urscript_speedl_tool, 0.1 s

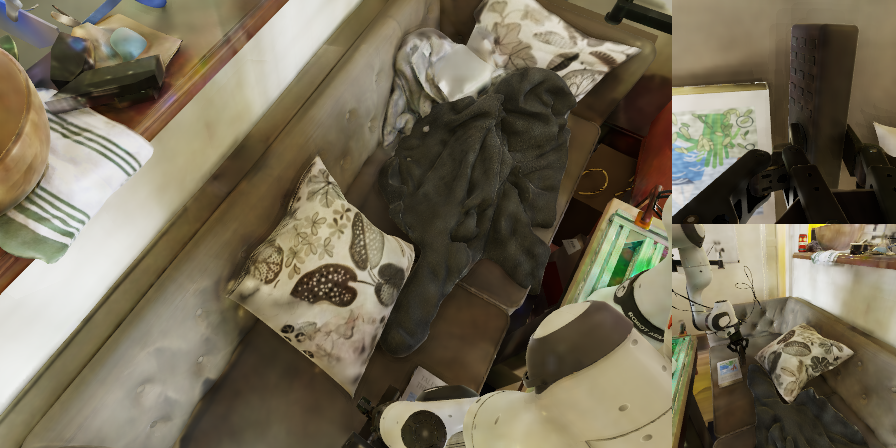R 93 1123 61, -14 98 11, -80 -18 57, 32. Camera 1188, 0 89 45, 100 0 0

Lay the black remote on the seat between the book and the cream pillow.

speedl(in_tool([-0.004, 0.003, -0.005, 0.00, 0.00, 0.00]), a=5)
rq_move(254)
